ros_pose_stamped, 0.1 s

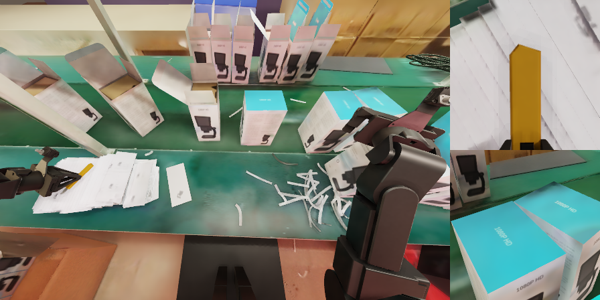R 472 -361 327, 85 -45 -26, -47 -88 1, 99. L 383 572 117, 43 -21 -88, -44 -90 -1, 15. Base. Camera 218 25 600, 50 2 -86, 1 -100 -1
right_pose: {position: {x: 0.4725, y: -0.3611, z: 0.3272}, orientation: {x: 0.770, y: -0.189, z: 0.590, w: 0.150}}
right_gripper: {position: 0.0992}
left_pose: {position: {x: 0.3833, y: 0.5725, z: 0.1170}, orientation: {x: 0.944, y: -0.219, z: 0.242, w: 0.053}}
left_gripper: {position: 0.0148}
base: {forward: 0.0000, left: 0.0000, turn_left: 0.000}

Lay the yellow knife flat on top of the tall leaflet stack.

right_gripper: {position: 0.0998}
left_pose: {position: {x: 0.3834, y: 0.5719, z: 0.1147}, orientation: {x: 0.944, y: -0.217, z: 0.242, w: 0.054}}
left_gripper: {position: 0.0347}
